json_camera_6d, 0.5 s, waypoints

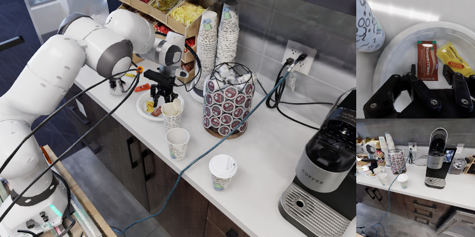R -83 -49 1283, -23 89 40, -82 -40 42, 56. Camera 863, 0 -72 -69
{"arm": {"position": [-0.083, -0.049, 1.283], "rotation": [-0.531, 0.232, -0.815, -0.816, -0.401, 0.417], "gripper": 0.056}}

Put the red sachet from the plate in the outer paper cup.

{"arm": {"position": [-0.082, -0.048, 1.285], "rotation": [-0.530, 0.233, -0.815, -0.816, -0.400, 0.417], "gripper": 0.019}}
